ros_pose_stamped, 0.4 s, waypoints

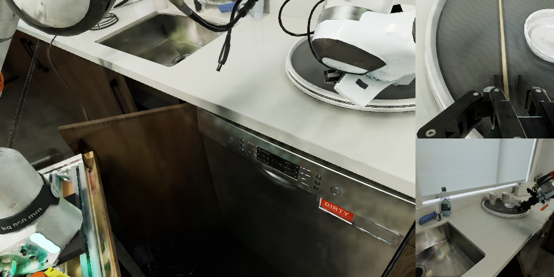R 770 -51 792, 33 67 -67, 90 -43 1, 23. Camera 274 -494 1207, 20 72 -67, 90 -41 -17
pose: {position: {x: 0.7704, y: -0.0506, z: 0.7921}, orientation: {x: -0.772, y: -0.488, z: -0.347, w: 0.215}}
gripper: {position: 0.0227}

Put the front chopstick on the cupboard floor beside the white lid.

pose: {position: {x: 0.7685, y: -0.0514, z: 0.7913}, orientation: {x: -0.772, y: -0.491, z: -0.341, w: 0.215}}
gripper: {position: 0.0004}
